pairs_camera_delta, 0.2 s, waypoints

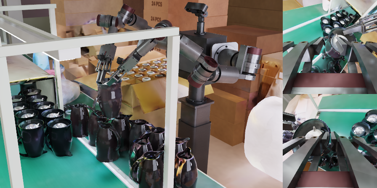R -212 -71 1675, -20 93 -31, -78 5 63, 8. L -145 -65 1562, -64 55 53, 19 -56 81, 36. Camera 936, 0 -94 -34

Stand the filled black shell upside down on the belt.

R: position x=+0 y=+0 z=+0 grip=-8 | L: position x=-22 y=+8 z=+12 rotation rx=+0.1 ry=+0.1 rz=+0.0 grip=+1
